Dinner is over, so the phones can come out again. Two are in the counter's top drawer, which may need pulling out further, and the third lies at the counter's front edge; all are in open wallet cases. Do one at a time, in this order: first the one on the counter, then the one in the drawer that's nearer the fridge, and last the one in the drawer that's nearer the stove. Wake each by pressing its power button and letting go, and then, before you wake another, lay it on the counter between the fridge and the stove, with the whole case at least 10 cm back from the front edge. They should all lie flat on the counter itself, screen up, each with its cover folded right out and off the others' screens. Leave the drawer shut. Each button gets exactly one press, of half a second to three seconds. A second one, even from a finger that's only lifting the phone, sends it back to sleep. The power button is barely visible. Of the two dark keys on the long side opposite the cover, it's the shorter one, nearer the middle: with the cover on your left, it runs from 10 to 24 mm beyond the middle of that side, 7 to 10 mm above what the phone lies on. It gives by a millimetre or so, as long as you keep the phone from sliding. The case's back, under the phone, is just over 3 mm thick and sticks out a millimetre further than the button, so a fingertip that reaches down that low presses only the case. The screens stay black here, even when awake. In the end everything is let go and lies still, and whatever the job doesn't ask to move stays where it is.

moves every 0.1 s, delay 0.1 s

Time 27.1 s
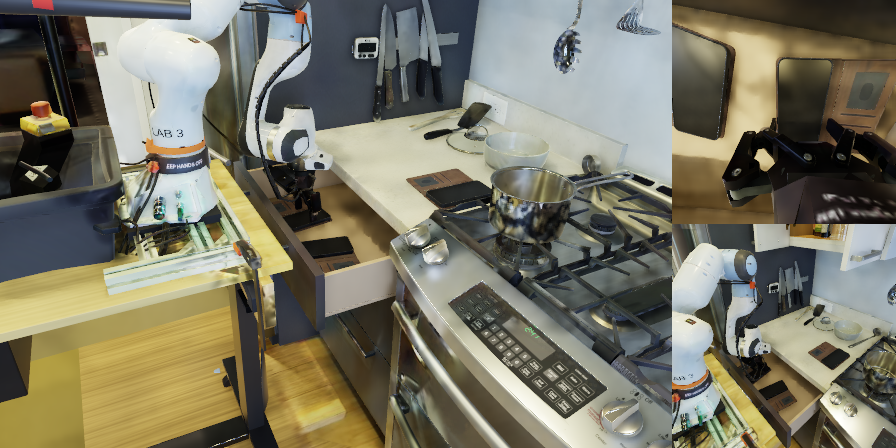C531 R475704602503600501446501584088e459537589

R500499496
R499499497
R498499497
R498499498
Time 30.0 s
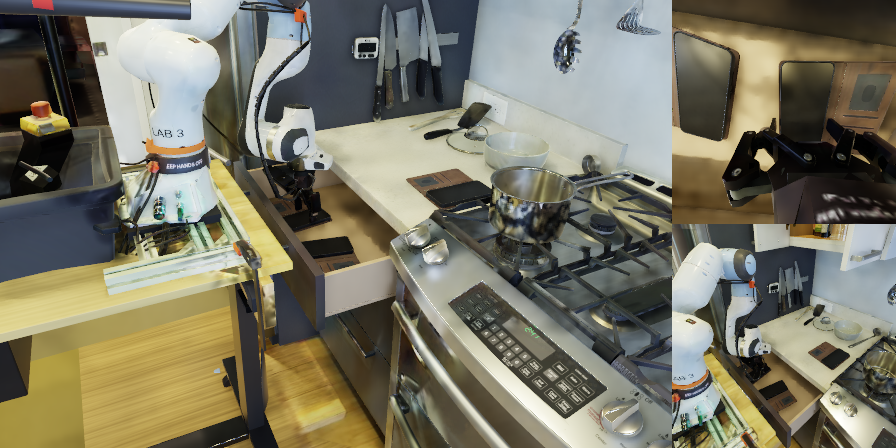C531 R475704601503600499447502585088e459537589

R500510503
R501509503
R501507504
R501505503
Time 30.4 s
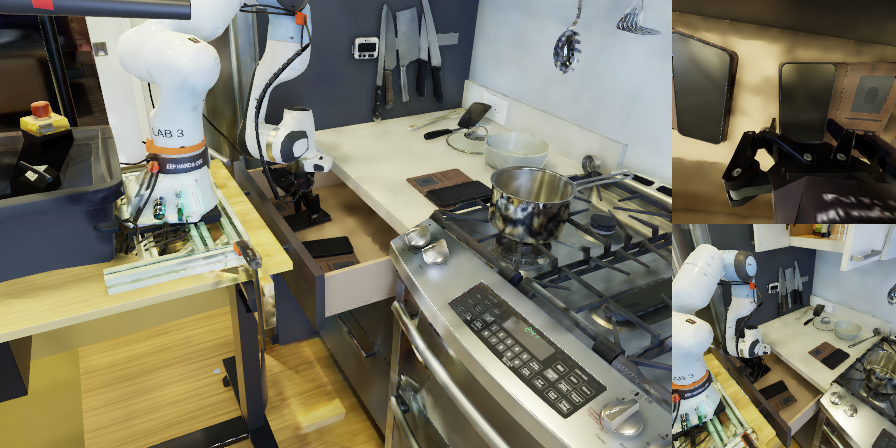C531 R475706601503600499447502585088e459538590

R501502503
R501500502
hold
R500498500
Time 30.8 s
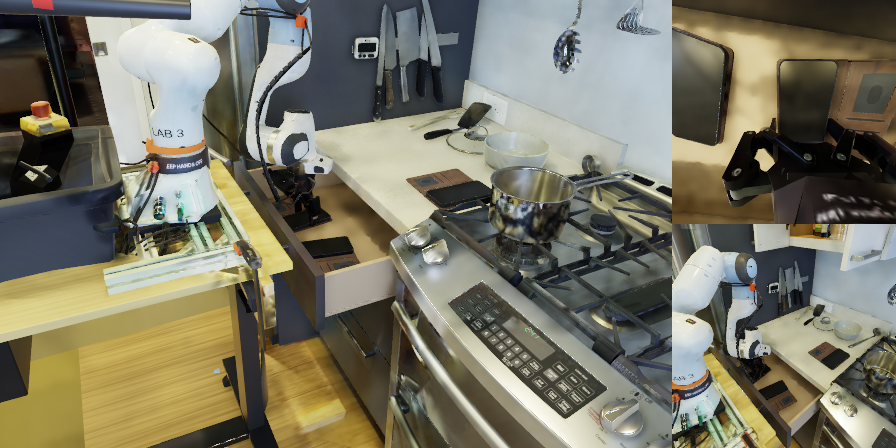C531 R475707601503600500447502585088e459540590

R500498499
R500498499
R499498499
R499498499
R499498499
R500498498
R500498498
R500498498
R500498498
R500498499
R500498499
R501498499
R501498500
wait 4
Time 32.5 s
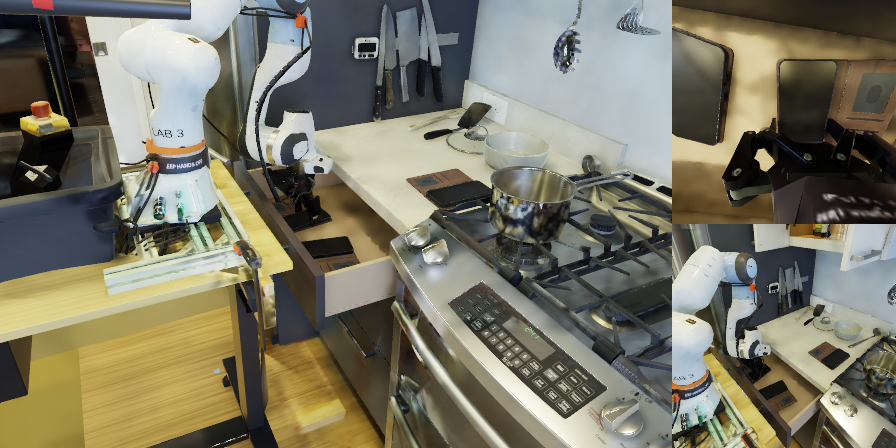C531 R475707601503600500447502585088e459540590

hold
hold
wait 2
R500501499500500500474
R500501499500500500474
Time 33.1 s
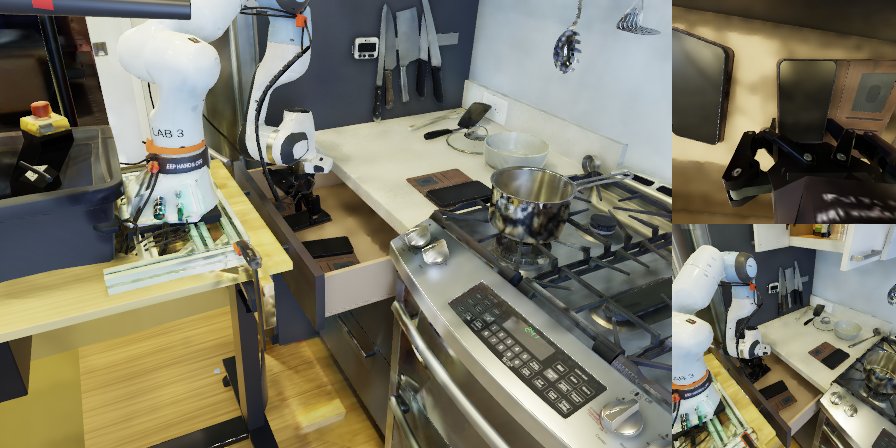C531 R475707601503600500447502585087e459539590

R500501499500500500477
R500501500500500500485
R500501500500500500485
R500501501500500500485
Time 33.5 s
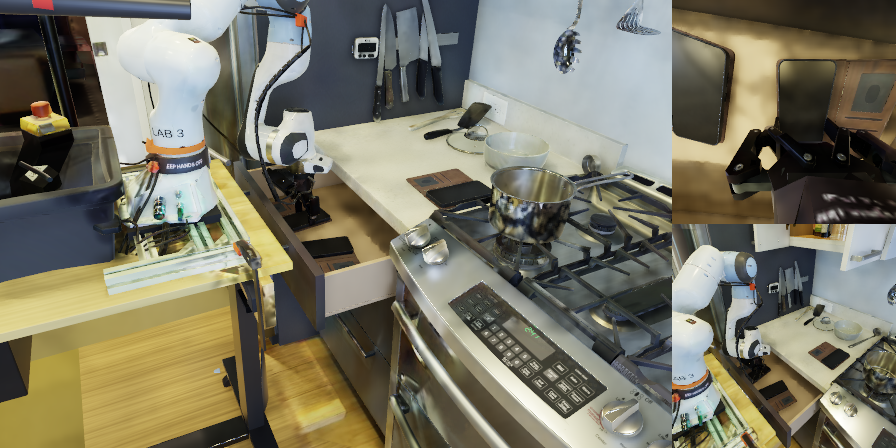C531 R475707601503600500447502585078e459539590

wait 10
R501501501500500500514
R501500501500500500511
R501500501500500500511
hold
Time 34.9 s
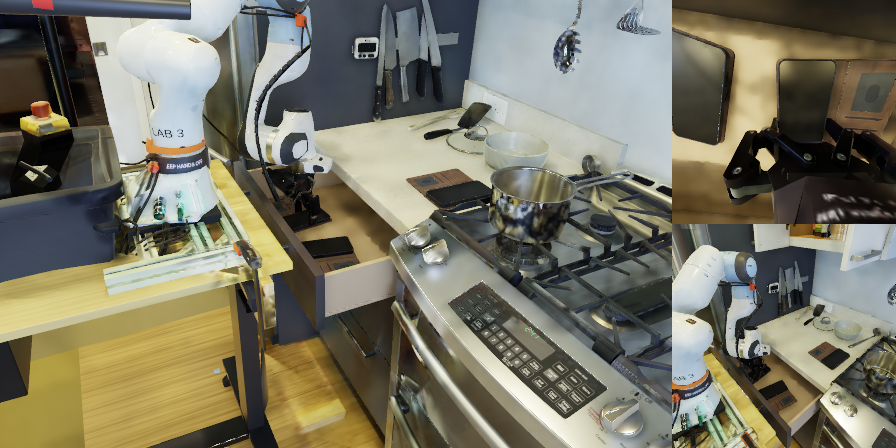C531 R475707601503600500447502585087e459539590

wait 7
R495501497
R492501495
R489501493
R487501492
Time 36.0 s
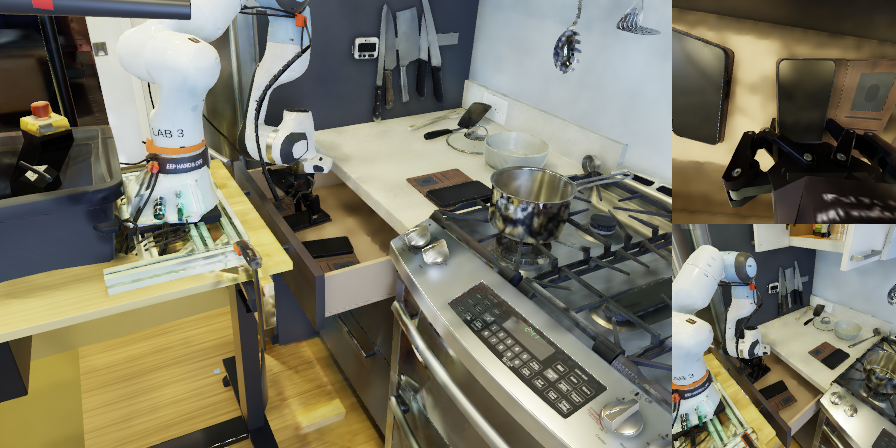C531 R475707601503600500447502585089e459539591

R488501492
R489500492
R489500493
R491500494
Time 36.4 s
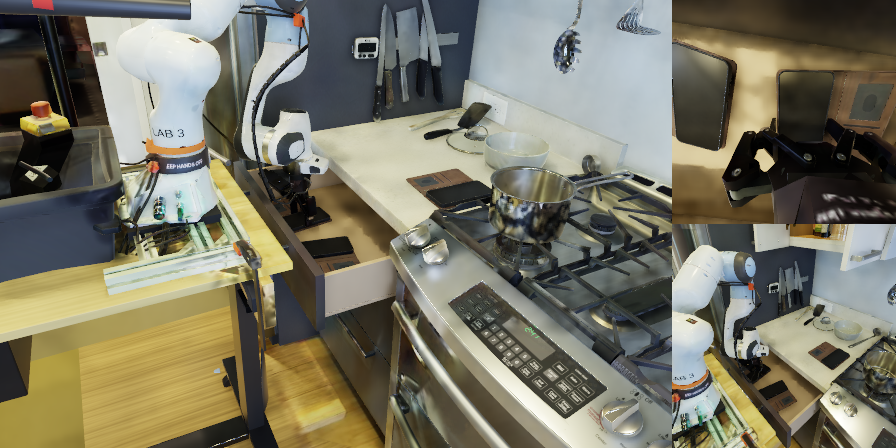C531 R472707599502600498447503585089e458539591

R494500496
R497500498
R498500499
hold
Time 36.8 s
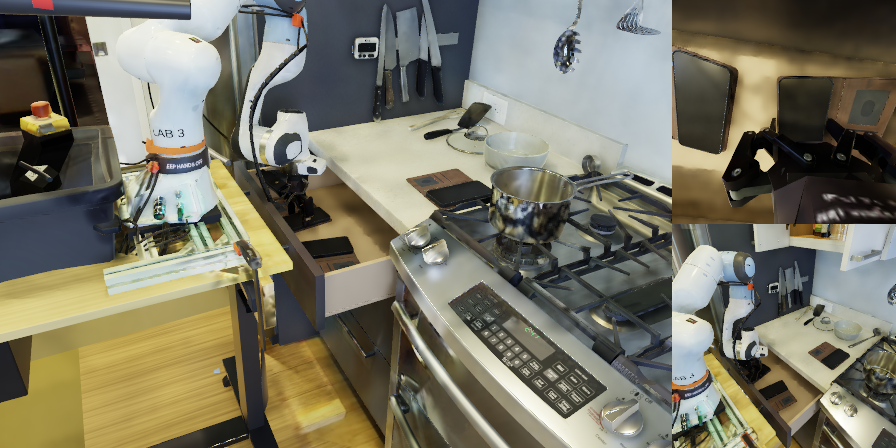C531 R470707598502600498447503585089e457539592

R499501498
R499501498
hold
hold
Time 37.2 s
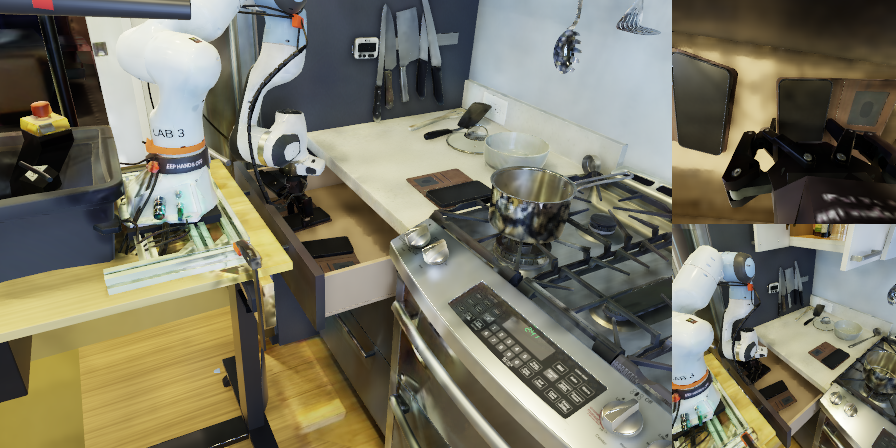C531 R470707598503600500447502585089e457540592

hold
hold
hold
R500500501500500500474
R500500501500500500474
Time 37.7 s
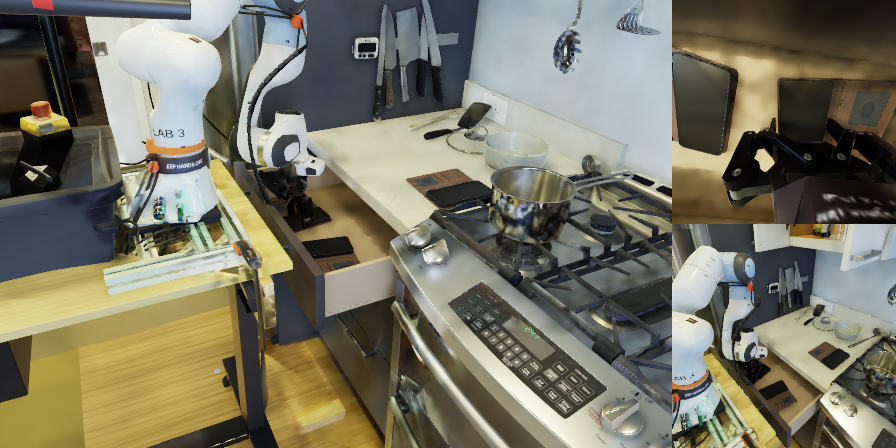C531 R470707598503600500447502585087e457540592

R500500501500500500477
R501500501500500500485
R501500501500500500485
R501500501500500500485
R501500500
R501500501
R501500501
R501500500
R500487500500502500490
R499473500500503500490
R496450498500507500490
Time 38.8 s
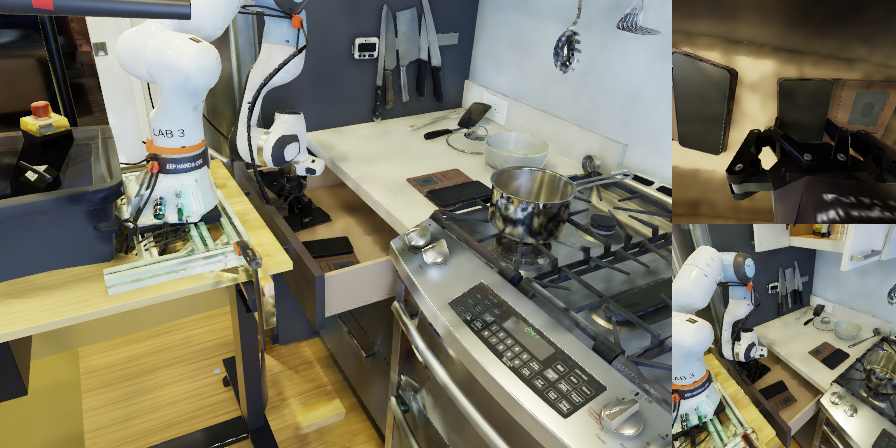C531 R470707598504600500447502585078e457539592

R493428497500511501490
R489409498499510501490
R488422499499507501490
R485417501500505501490
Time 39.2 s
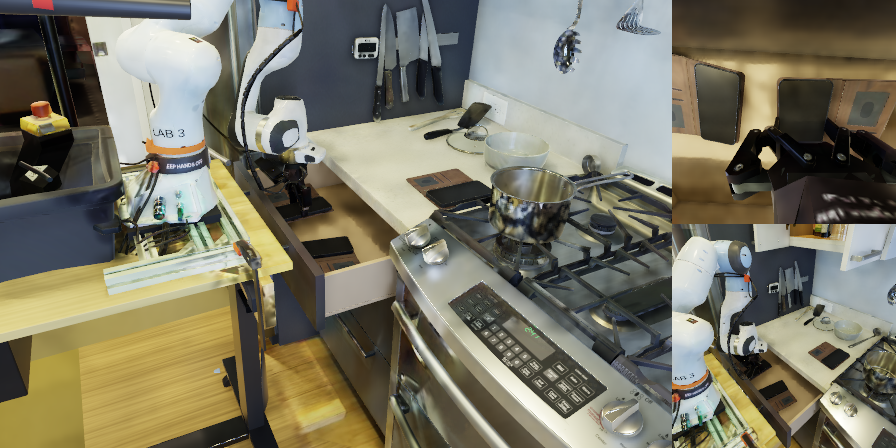C531 R471694598504600500454502589078e453527587

R484415501500503501490
R485409501
R488426500
R490422500
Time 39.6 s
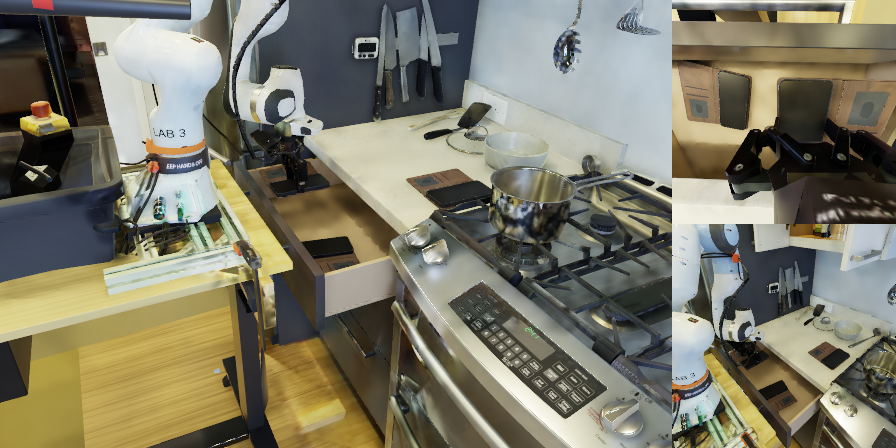C531 R468675601504600499457502590078e444509576

R492419499
R507421508
R521423519
R532442525
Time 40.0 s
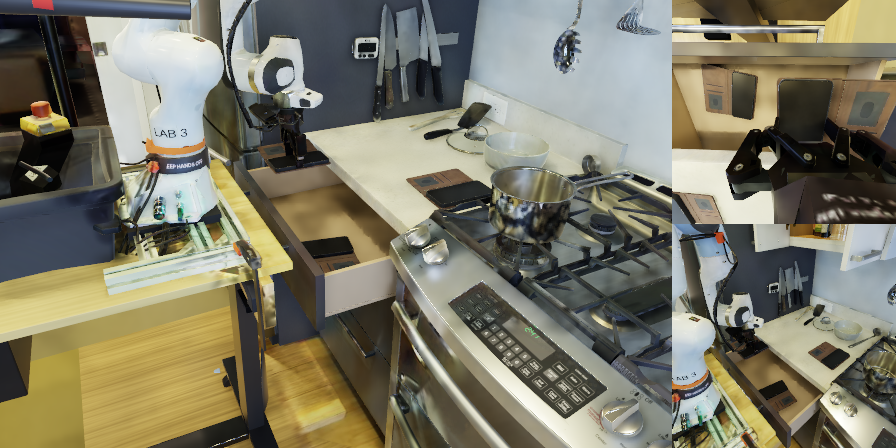C531 R469657603503600498458503591078e434495562

R539463527
R543481527
R535492520
R537498521
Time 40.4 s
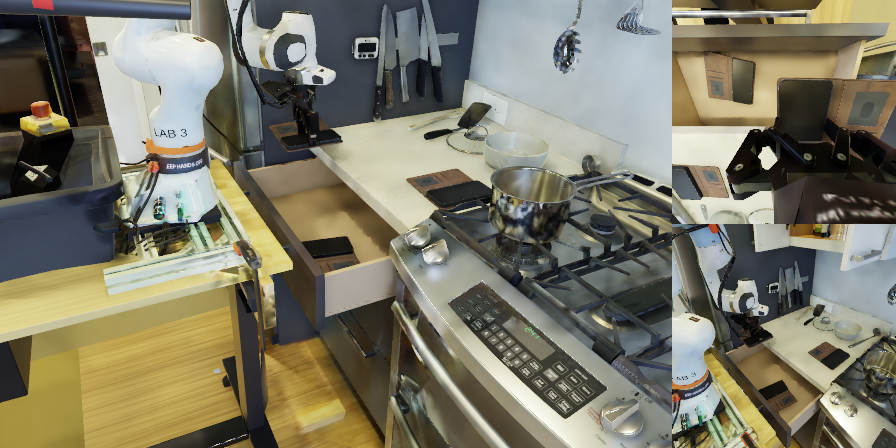C531 R479646610504600500459501591078e430492555

R539500524
R543500528
R537499525
R538499526
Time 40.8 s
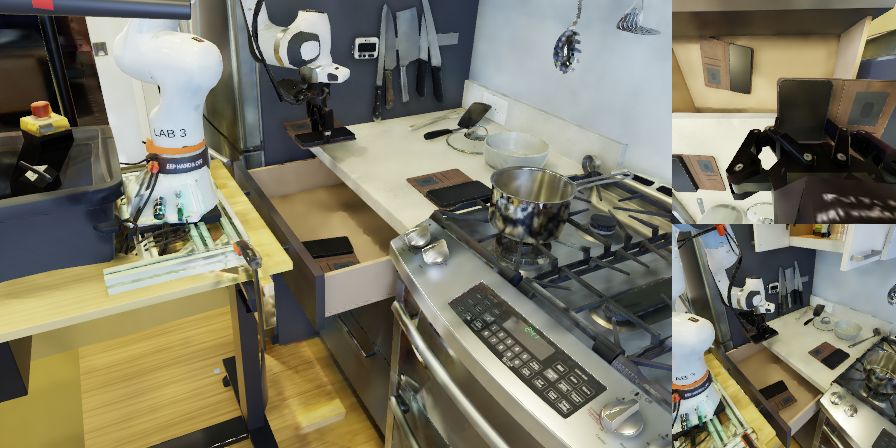C531 R489646616505600500459502591078e434494560

R539499527
R542499530
R536498526
R537498528
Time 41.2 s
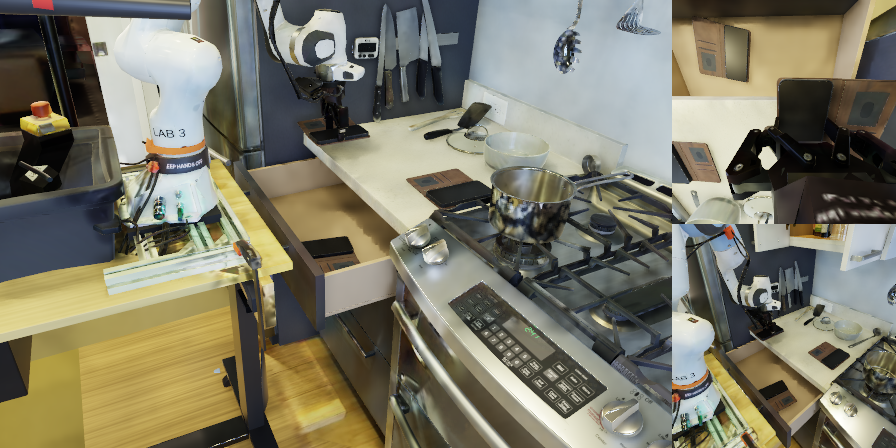C531 R499647622505600499459503591078e439498565

R538499529
R542498531
R536498527
R537498528
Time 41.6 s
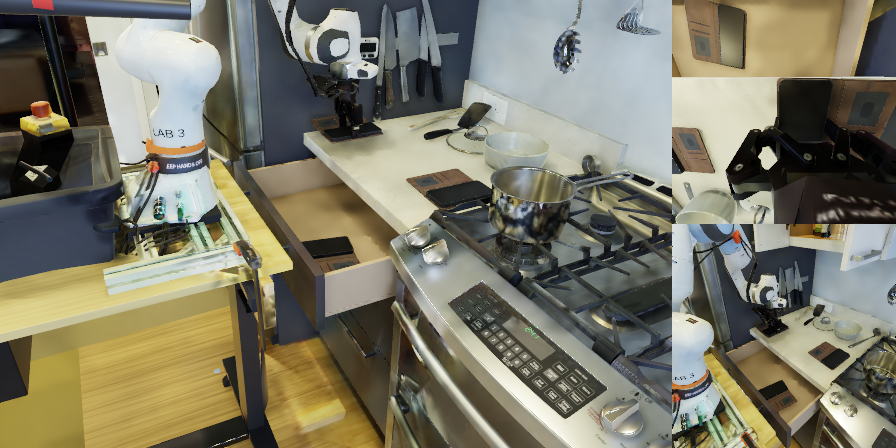C531 R509647629505600499459503591078e444503569

R539499529500498502490
R542498531500498502490
R536498527501498502490
R537500528501498502490
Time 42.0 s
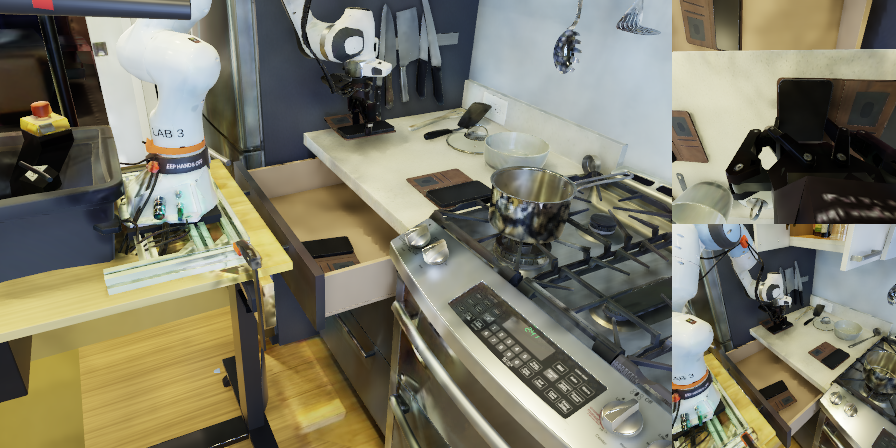C531 R519648635505600498459504591078e448509574

R538502528501498503490
R535502527501498503490
R531508524501498502490
R525514520501498502490
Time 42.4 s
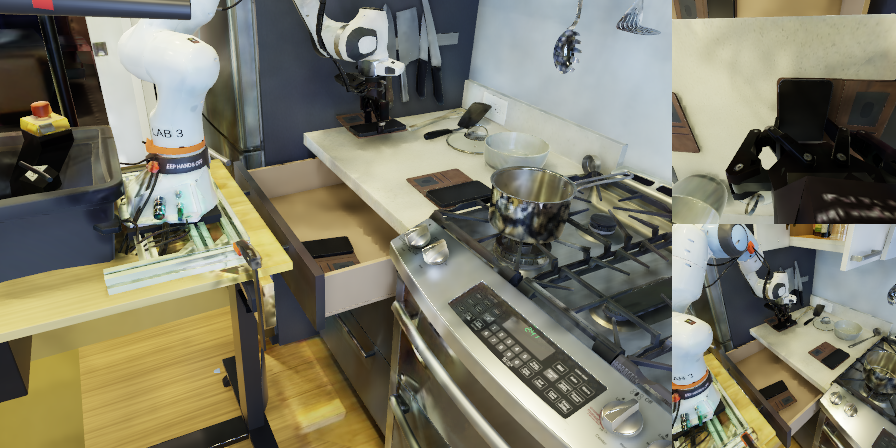C531 R529649641505600498459504591078e453515578

R517513515501498502490
R511514511501498502490
R507511509502498502490
R505509507502498502490
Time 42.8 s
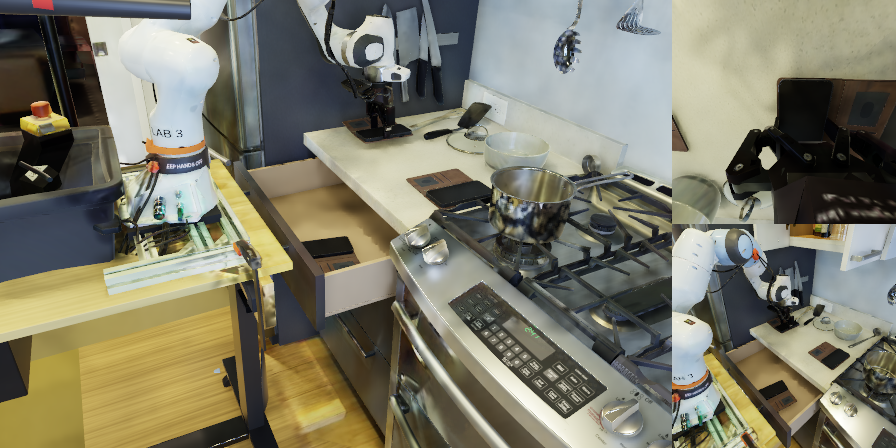C531 R533655644505600497459504591078e457522581

R505506507502498502490
R506502507503498502490
R506501507503498501490
R506501506503498501490
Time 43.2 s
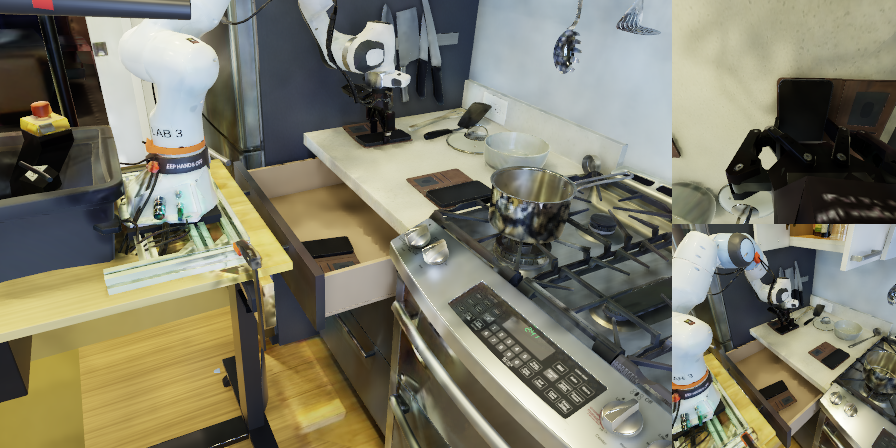C531 R533659644504600497459504591078e458524582

R505502506503498501490
R505503507503498501490
R505503507503498501490
R505503507503498501490
R505503507503498501490
R505503507503498501490
R505503507503498500490
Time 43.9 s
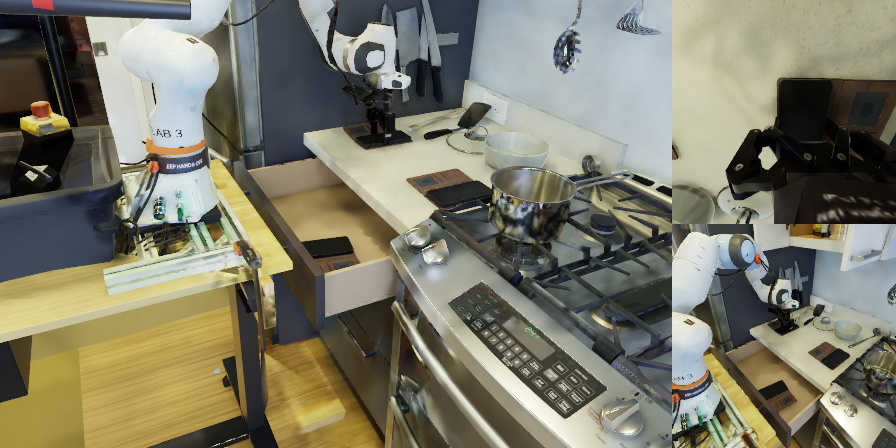C531 R533659644503600497459504591078e458525582

R505502507503498500490
R505502507
R505501507
R505501507
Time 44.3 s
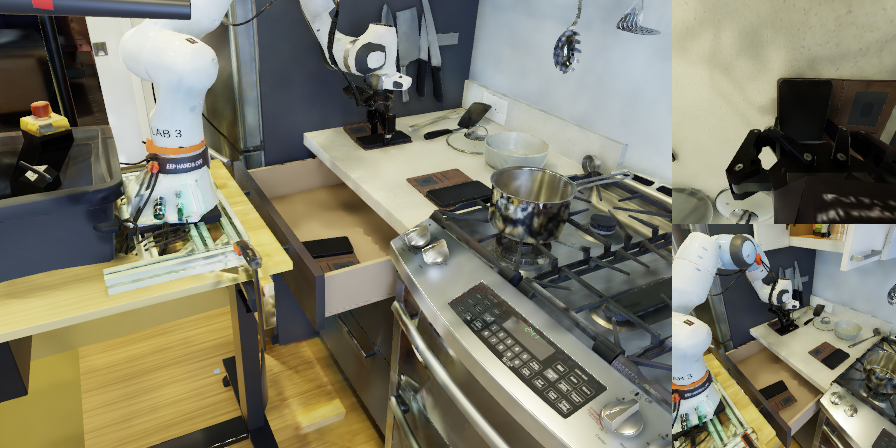C531 R533660644502600498459503591078e459525581

R505501507
R503501504
R500500501
R500500501501498499514
R500500501501498499511
R500500501501498499511
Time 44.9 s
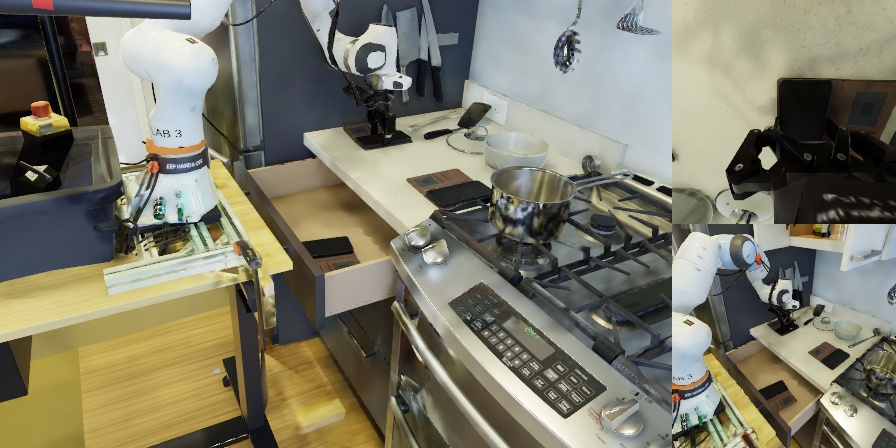C531 R533660644502600499459502591082e459525581

hold
R498502498
R497502497
R497502497
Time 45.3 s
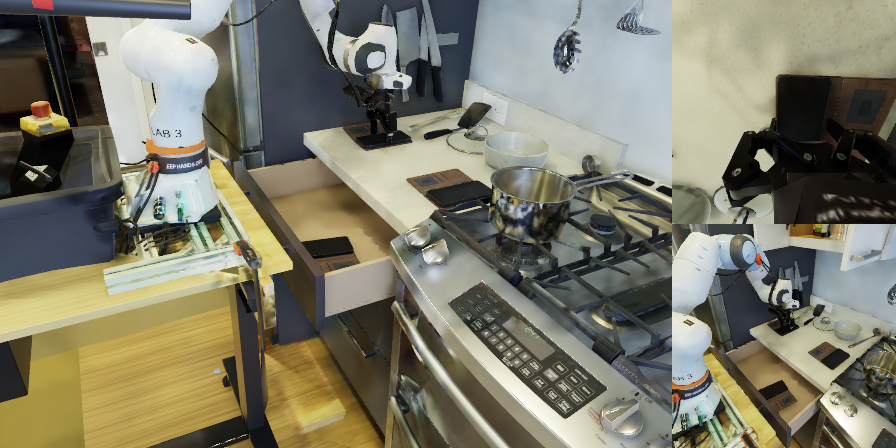C531 R533659645503600499458502591089e459525581

R498502497
R498501497
R498500498
hold
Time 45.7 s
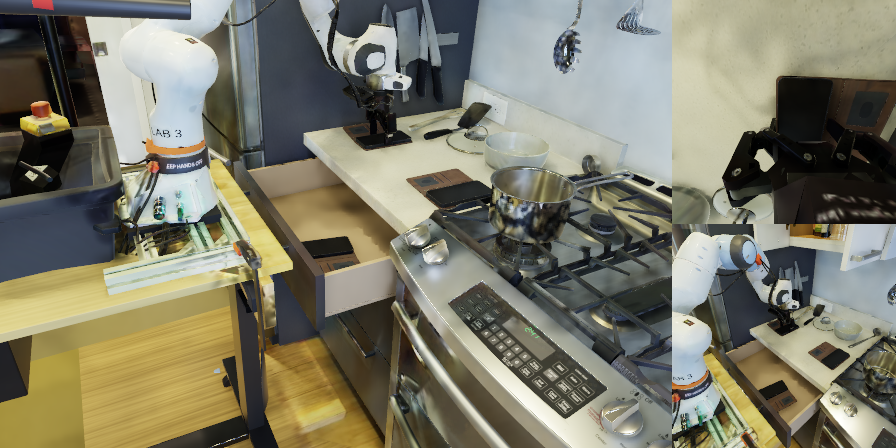C531 R533660644503600499458502591089e459525581

R499483499
R499467499
R492461487500501500500
R483459474500502501500
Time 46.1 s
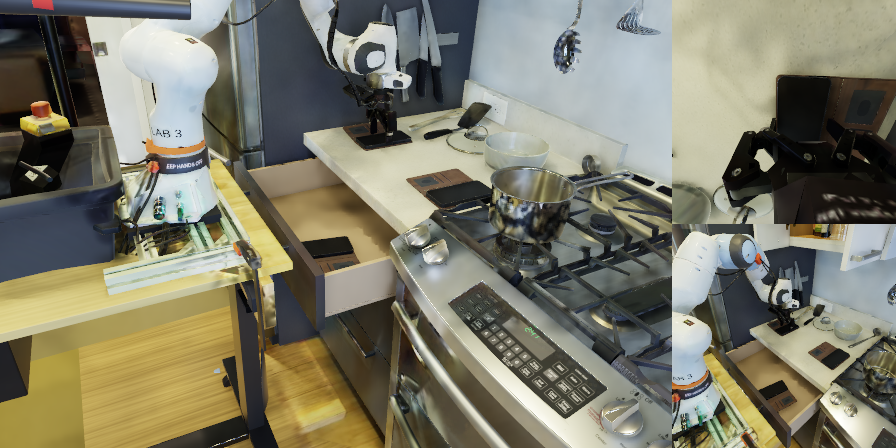C531 R533658645504600500458501591089e459523581

R476464462499502502500
R470474454499503502500
R468483451499503501500
R467490449499503501500
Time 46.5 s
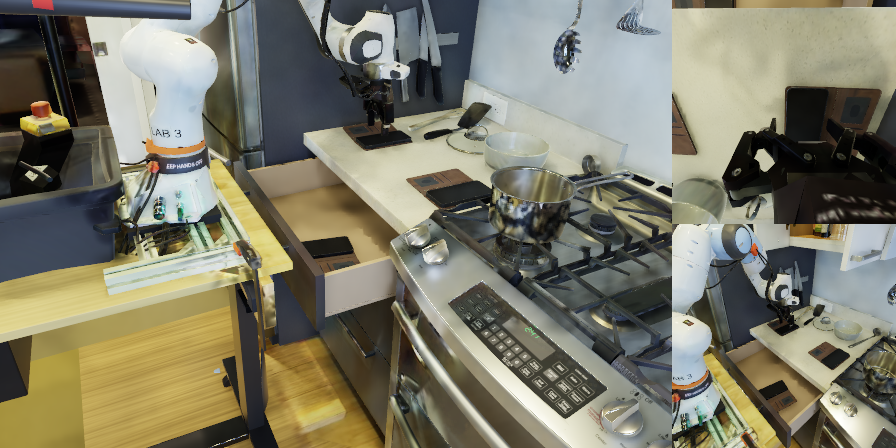C531 R529650638503600500460501591089e455515575

R473492460
R474492460500503500500
R474491460500503500500
R472492455501503500500
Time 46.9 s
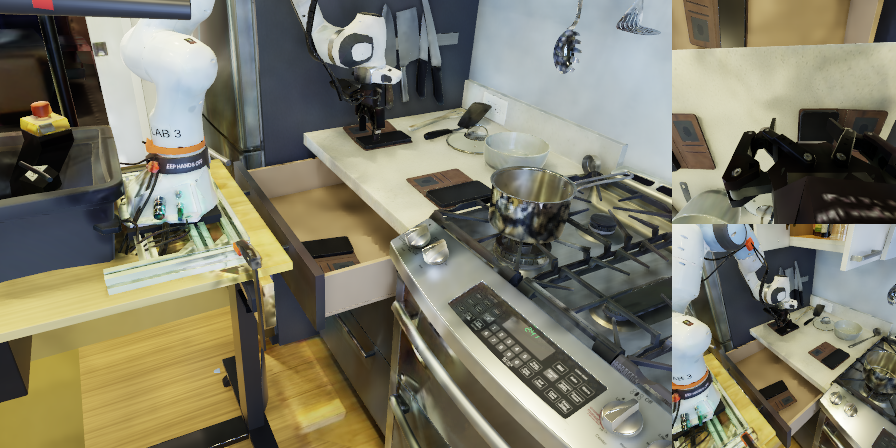C531 R522650626502600500462501592089e452508570

R477491463501503500500
R476490462501503500500
R475490462501504501500
R473490458501504501500
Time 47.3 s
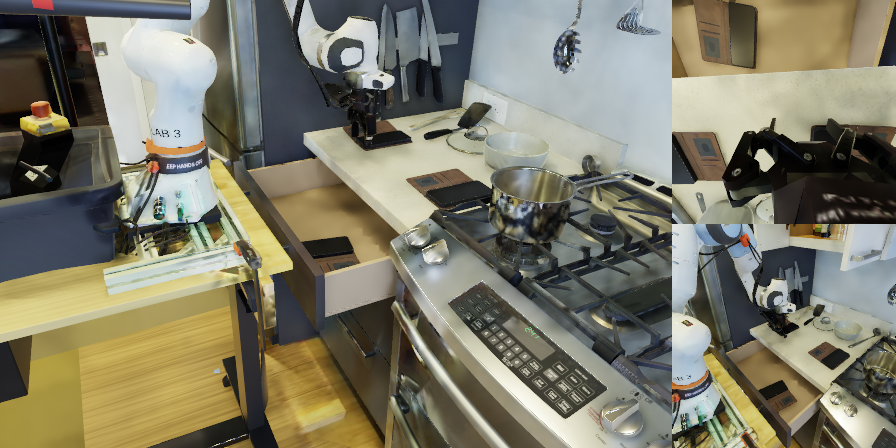C531 R516651615502600500464501593089e449503565

R478490466501503500500
R478490464501503500500
R476490463501503500500
R474491458501504500500
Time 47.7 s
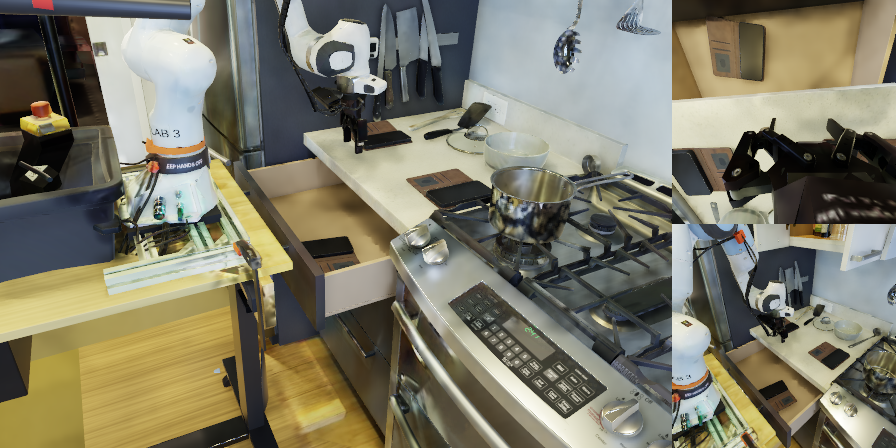C531 R509651605501600499466501594089e446499561

R479491466501503500500
R478491465502503500500
R477491464502503500500
R475491460502504500500
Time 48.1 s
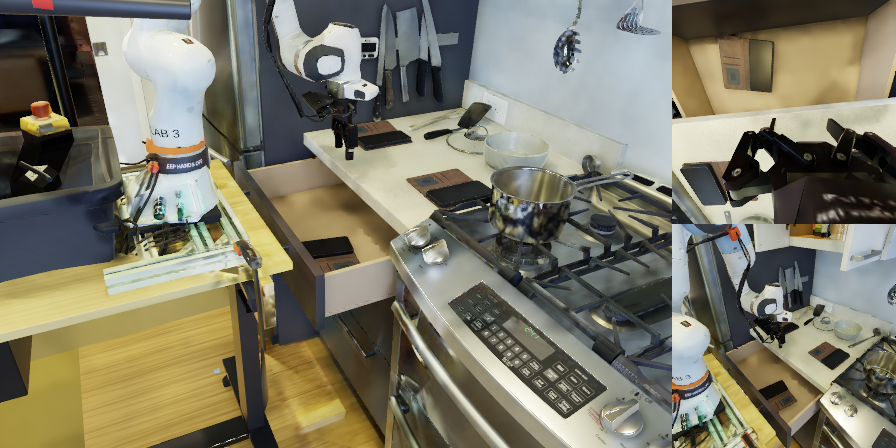C531 R503651595500600500469501595089e443496556

R480491467501503500500
R479491466502503500500
R479493465502504500500
R476495461502504500500
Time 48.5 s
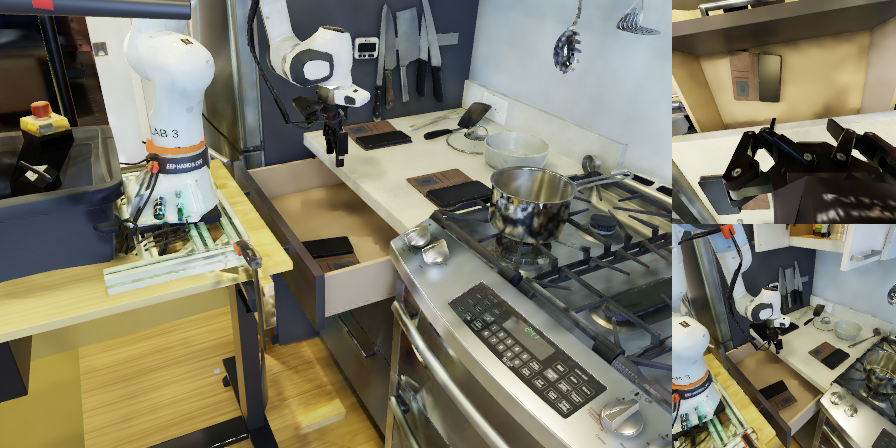C531 R497651584500600500471500596089e440493551

R481494468501503500500
R483502470501503500500
R484509471502503500500
R484518469502503500500
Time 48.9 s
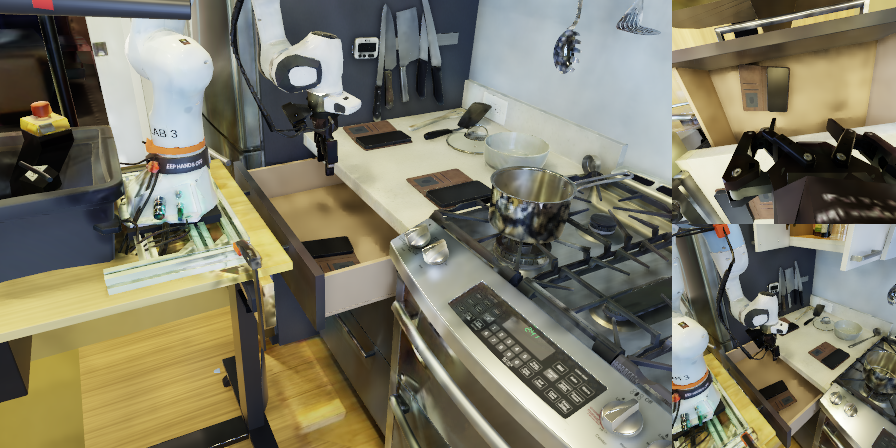C531 R491653574499600500474500597089e438492548

R488515476
R493525482
R497534488
R499544490
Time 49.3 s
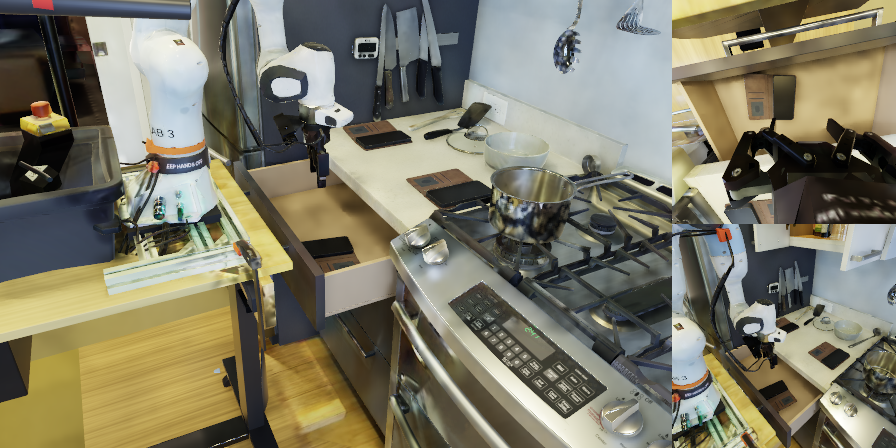C531 R486658567499600502476498597089e442493548

R500539492
R503544495
R506547499
R508552500
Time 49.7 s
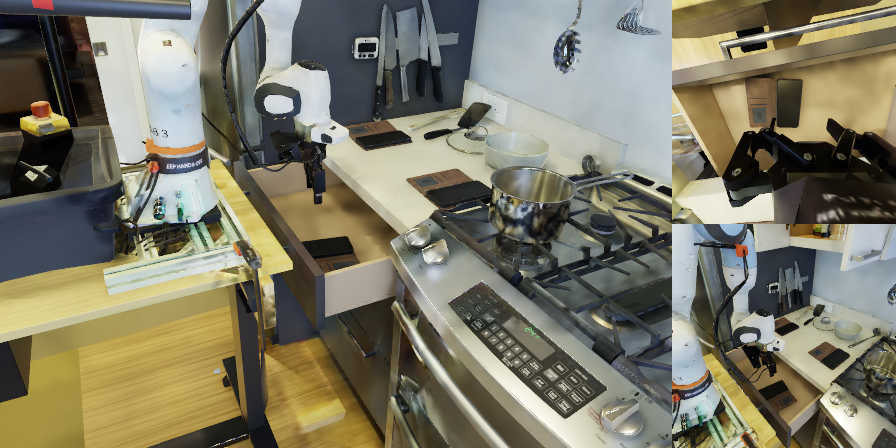C531 R484668563500600501475499597089e455501550

R507545502
R507548501
R507550501
R507552501
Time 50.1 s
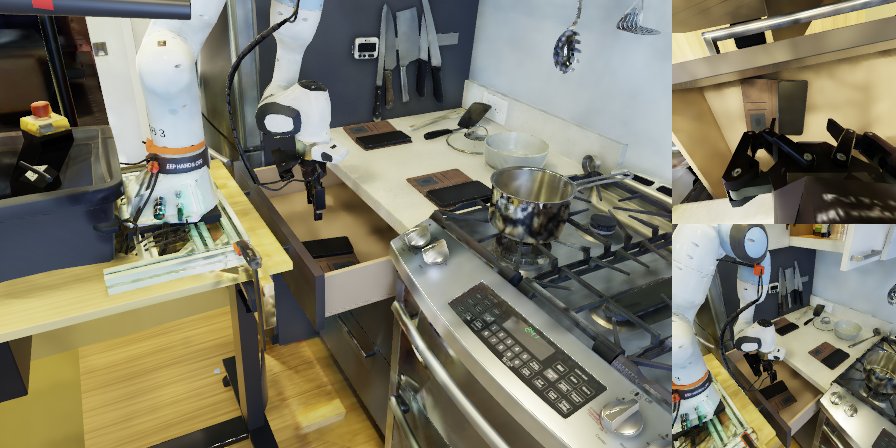C531 R484679561499600501476499597089e468512550

R507544501
R506542501
R507537501
R508533501
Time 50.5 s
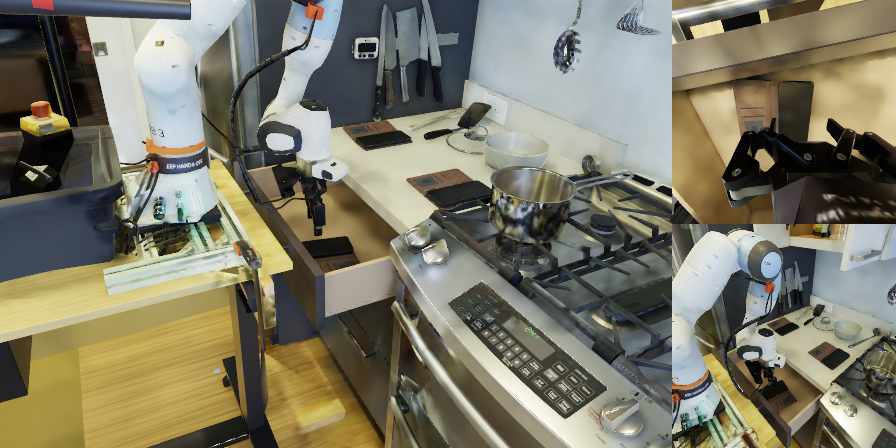C531 R484690561499600501476499597089e478524550

R508529500
R507525499
R507522498
R507519498
